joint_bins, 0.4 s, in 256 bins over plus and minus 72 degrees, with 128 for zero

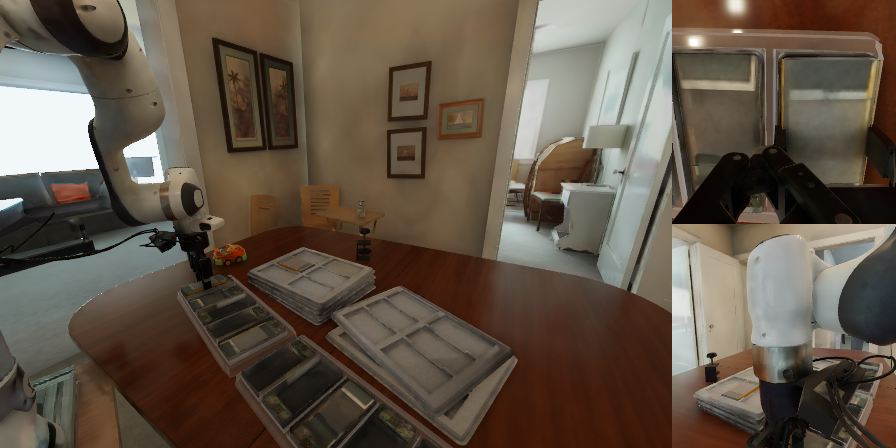R joints 20 22 20 -135 -25 152 61, 369 333 32, 2 -7 -100, -2 100 -7, 61. Camera 181 -494 438, 64 72 -29, 74 -67 -2

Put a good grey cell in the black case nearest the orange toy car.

128 128 128 128 129 127 127 206
